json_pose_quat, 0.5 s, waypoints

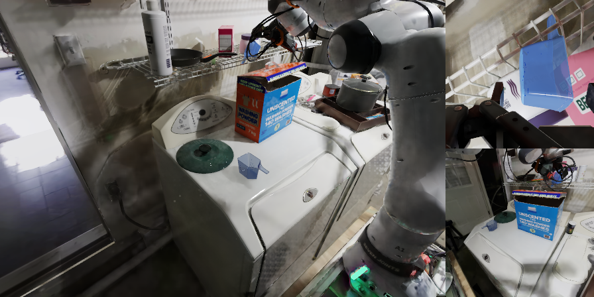R 819 -274 370, 79 5 -62, 28 86 42, 79. Camera 6 534 562, 65 -49 -58, -59 -81 1
{"arm": {"position": [0.819, -0.274, 0.370], "rotation": [0.416, 0.227, 0.870, 0.135], "gripper": 0.079}}

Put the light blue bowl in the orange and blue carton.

{"arm": {"position": [0.825, -0.274, 0.367], "rotation": [0.418, 0.220, 0.871, 0.132], "gripper": 0.074}}
